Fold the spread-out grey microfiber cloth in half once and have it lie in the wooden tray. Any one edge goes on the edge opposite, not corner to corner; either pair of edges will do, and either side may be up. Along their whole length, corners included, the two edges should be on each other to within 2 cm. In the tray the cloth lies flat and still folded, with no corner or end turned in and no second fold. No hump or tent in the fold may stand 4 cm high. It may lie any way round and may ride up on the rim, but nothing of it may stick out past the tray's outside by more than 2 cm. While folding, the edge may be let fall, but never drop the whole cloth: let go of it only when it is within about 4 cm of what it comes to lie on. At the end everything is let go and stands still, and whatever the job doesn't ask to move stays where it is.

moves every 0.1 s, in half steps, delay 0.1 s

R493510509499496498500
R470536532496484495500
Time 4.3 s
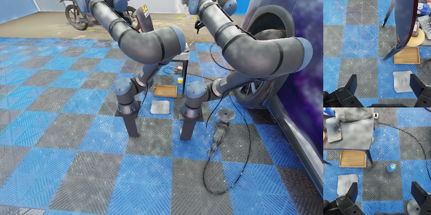C547 R576582502503590544600500493088 L435579514505587548600498493087

R438578564490468491500
R403626588486450487500
R374668596481436482500
R350706587479424481500
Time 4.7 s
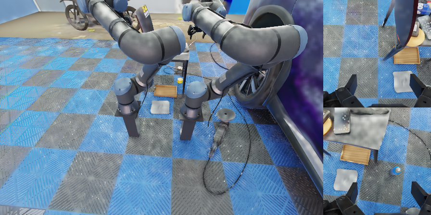C547 R561601516499593538598493520088 L435579514505587548600498493087

R337734562476416480500
R335754526476410480500
R342760488478406479500
R362756453479406481500
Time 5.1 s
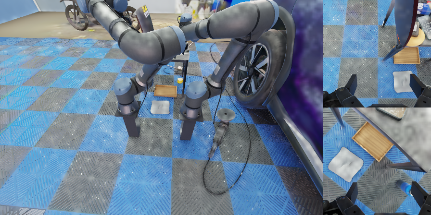C547 R532646523495598521571489570088 L435579514505587548600498493087

R387740425478410484500
R414716407478416485500
R439682400481426486500
R463646405484436489500
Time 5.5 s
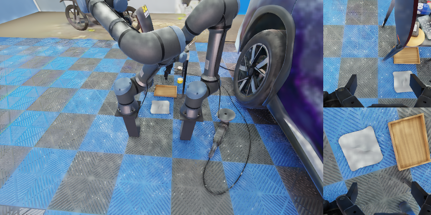C547 R514686507497600506523495597088 L435579514505587548600498493087

R480604424488452492500
R492562451492470497500
R498526479497488499500
R499506494
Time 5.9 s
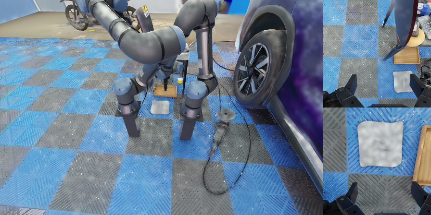C547 R512700497500600500501500600088 L435579514505587548600498493087

hold
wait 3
R496506506
R485524520
R470550537
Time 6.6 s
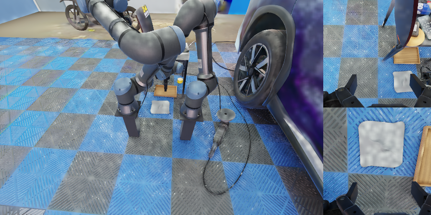C547 R511701498500600500501500600088 L435579514505587548600498493087

R459578552
R456604560
R458628564
R465646559
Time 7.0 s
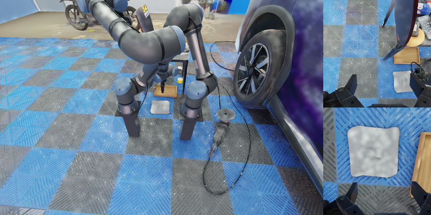C547 R503718508500600500501500600088 L435579514505587548600498493087

R474656551
R484654539
R495640528
R501612517
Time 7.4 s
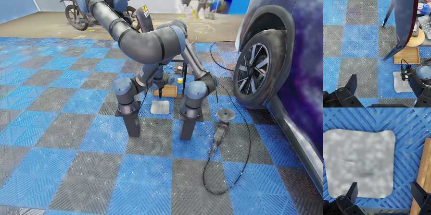C547 R499746516500600500501500600088 L435579514505587548600498493087

R503574507
R502534504
R501510502
hold
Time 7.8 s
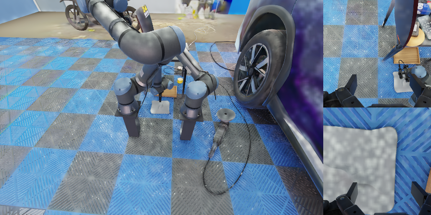C547 R499755517500600500501500600088 L435579514505587548600498493087

hold
hold
R502508504500502500461
R500512509500502500461
R498514512500502500461
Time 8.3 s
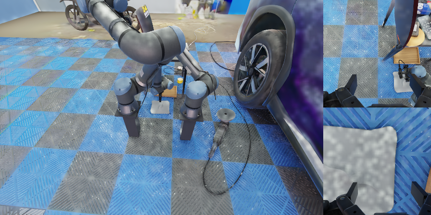C547 R499756518500600500502500600073 L435579514505587548600498493087

R498512512500500500476
R500512509499500498490
R500512509
R499508507
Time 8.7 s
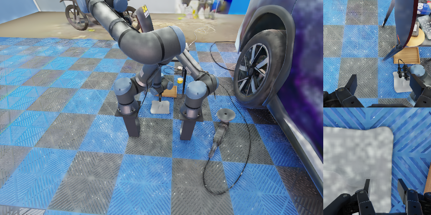C547 R499758520500600500502500600048 L435579514505587548600498493087

R500510504
R501510502
R500510500
R500508500
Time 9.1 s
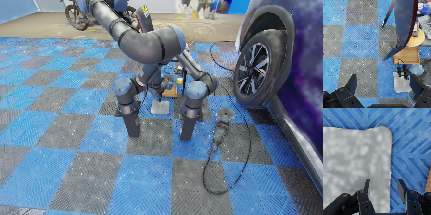C547 R499759520500600500502500600048 L435579514505587548600498493087

R500508500
R500508500
R499506503
R499506503
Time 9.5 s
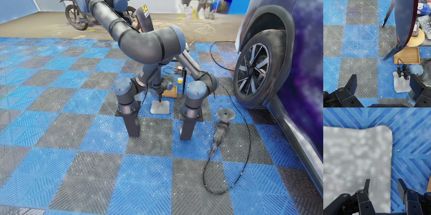C547 R499760520500600500502500600048 L435579514505587548600498493087

R499506503
R500506500
R500506500
R500506500
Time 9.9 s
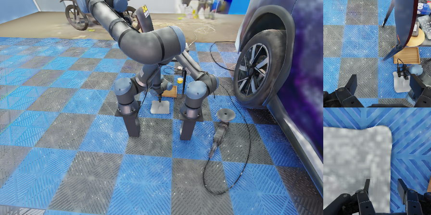C547 R499761520500600500502500600048 L435579514505587548600498493087

R500506500
R501506502
R501506502
R501506502
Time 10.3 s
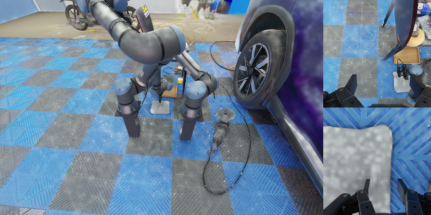C547 R499763521500600500502500600048 L435579514505587548600498493087

R498504501
R500502500501500502460
R500500500501500502460
R499500498500500500460
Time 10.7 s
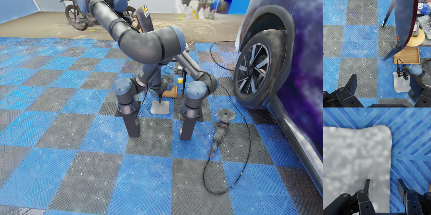C547 R499763521500600500502500600033 L435579514505587548600498493087

R499502498500500500467
R499500498500500500482
R498500501500500500491
R502500499500500500491
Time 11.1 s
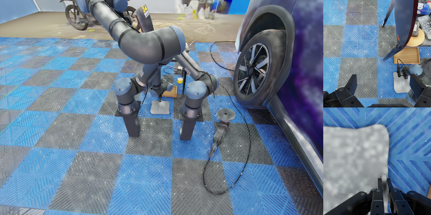C547 R499763520500600500502500600009 L435579514505587548600498493087

R499500503500500500491
R499498503
hold
hold
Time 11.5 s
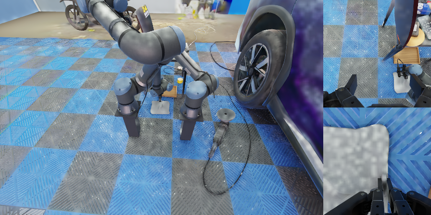C547 R499763521500600500502500600009 L435579514505587548600498493087

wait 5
R501488502
R501476506
R501468508
R501474508
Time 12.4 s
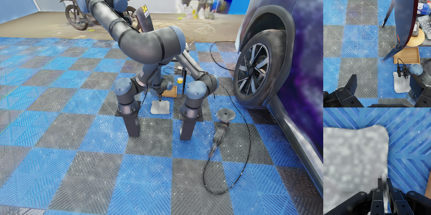C547 R499760521500600500502500600009 L435579514505587548600498493087

R501474508
R503474512502500499491
R504470514
R505476511504500500491
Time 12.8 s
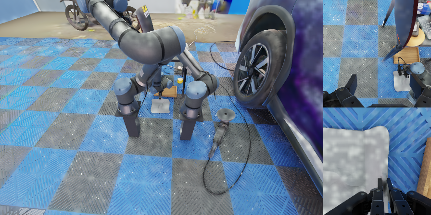C547 R499755524500600501502499600009 L435579514505587548600498493087

R504476514507502501491
R505478517513504499491
R505474522514504498491
R505478517513504499491
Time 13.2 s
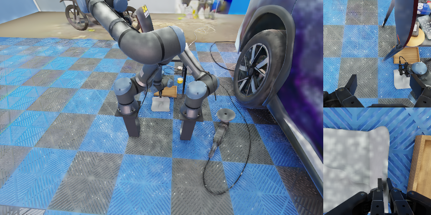C547 R500751527501600507503493600009 L435579514505587548600498493087

R505478517511502500491
R506478519511504500491
R508474523513504499491
R505478517513504499491
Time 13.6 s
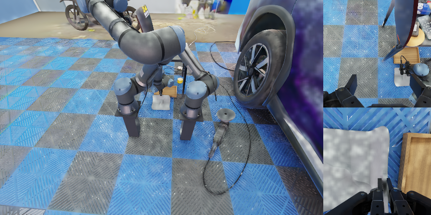C547 R502747529501599513505487599009 L435579514505587548600498493087

R502488510506502499491
R499496503
hold
hold
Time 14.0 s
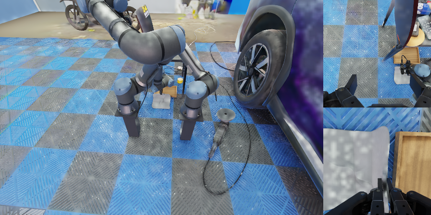C547 R502745531502599517506483598009 L435579514505587548600498493087

hold
hold
R503500568516500502491
R529492712552502499491
R577474829581506495491
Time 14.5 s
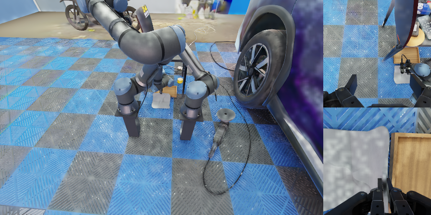C547 R502744539501597523507477597009 L435579514505587548600498493087

R571478735560508493491
R568480647539508494491
R530496548514504496491
R524496540510502498491
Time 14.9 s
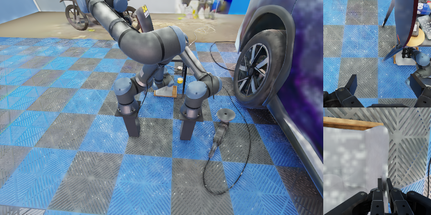C547 R513740579505583555509445583009 L435579514505587548600498493087

R503504497
R501504497
hold
hold
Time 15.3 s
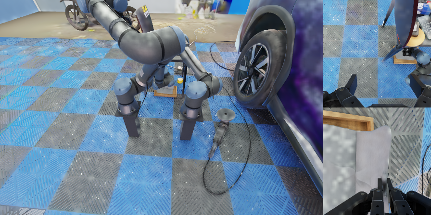C547 R515740581506582557509443582009 L435579514505587548600498493087

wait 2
R499502487
R498502475
R496500465
R495496467
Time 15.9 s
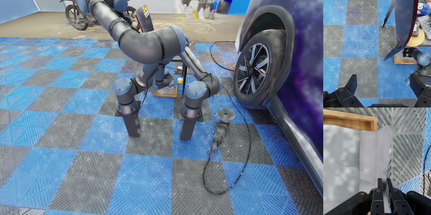C547 R515741578506582556509443582009 L435579514505587548600498493087

R494496470
R494498470
R494500470
R494500470
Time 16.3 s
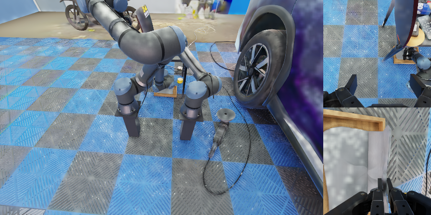C547 R514741573506582556509443582009 L435579514505587548600498493087

R494504470
R495508469
R495512469
R497514468
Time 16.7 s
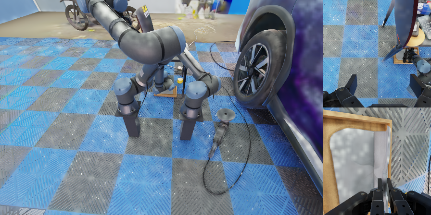C547 R513742567506582557509443582009 L435579514505587548600498493087

R496516471
R497518473
R497520473497500499491
R497520473
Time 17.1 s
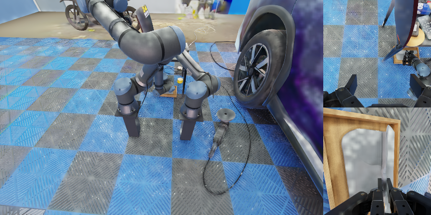C547 R513745562506582557509443582009 L435579514505587548600498493087

R498512481
R498514486498500501491
R499514487
R497520484496500500491
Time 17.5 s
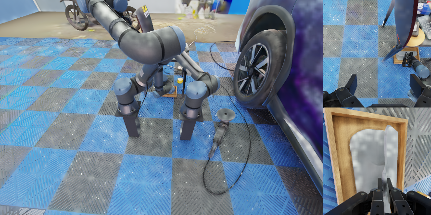C547 R513748559506583555509444583009 L435579514505587548600498493087

R497518484
R498516486
R499514487
R500510489498500501491
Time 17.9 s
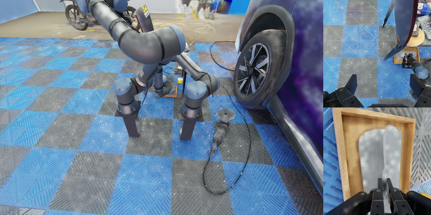C547 R512750556506584554509445583009 L435579514505587548600498493087

R500510491
R499510494496500502491
R499512494
R498512496
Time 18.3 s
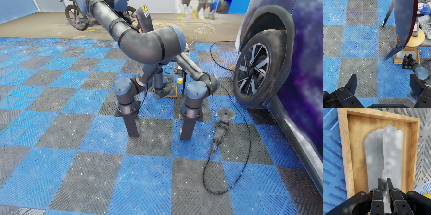C547 R512752555506585553509447584009 L435579514505587548600498493087

R500510496497500499491
R498508496
R498508496
R497504499
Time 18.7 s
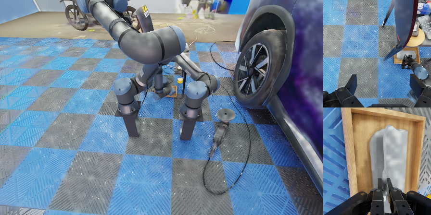C547 R512754554506585552509448585009 L435579514505587548600498493087

R498506496498500501491
R498506496
R498506496
R501506497
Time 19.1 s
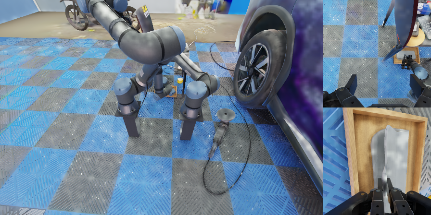C547 R512755554505586551509449585009 L435579514505587548600498493087

R501506497
R499506498498500501491
R499504498
R498506496
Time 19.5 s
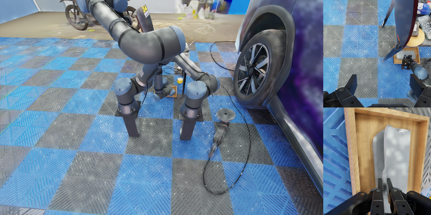C547 R512756554505586551509449586009 L435579514505587548600498493087

R499504498
R498506496497500499491
R499504498
hold
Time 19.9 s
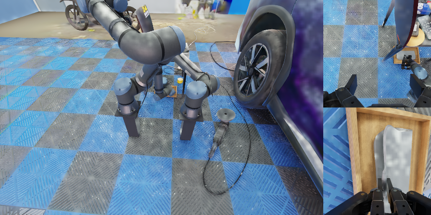C547 R512757553506587549509450586009 L435579514505587548600498493087

R498498501
hold
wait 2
R498498501501500502523
R498496501501500502523
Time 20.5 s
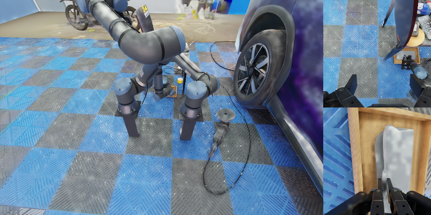C547 R512757553506587549509450586009 L435579514505587548600498493087

R500496500500500500523
R502496499500502500515
R503490497
R502482495
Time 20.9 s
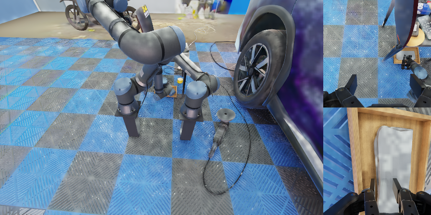C547 R512756553506587549510450586032 L435579514505587548600498493087

R501472493500498500508
R501468493500498500508
R502468490500500500523
R502468488500500500516
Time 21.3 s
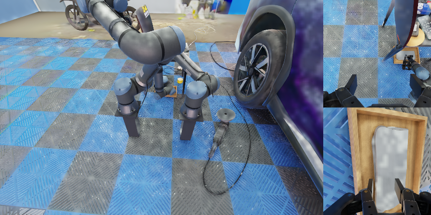C547 R513751551505587549509450586040 L435579514505587548600498493087

R502468488500500500530
R502468490500500500519
R502470490500500500532
R502468490500500500521
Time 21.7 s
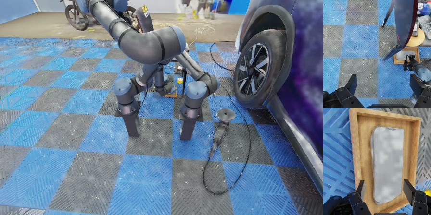C547 R513746550506587549510450586068 L435579514505587548600498493087

R502468490500500500517
R502468490500500500506
R504470489
R504468489
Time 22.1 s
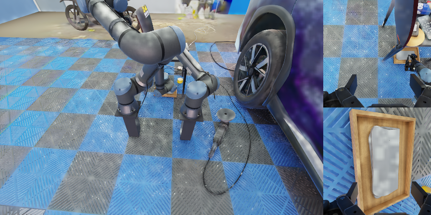C547 R514740548506587549510450586087 L435579514505587548600498493087

R502480495
R499490498
hold
hold
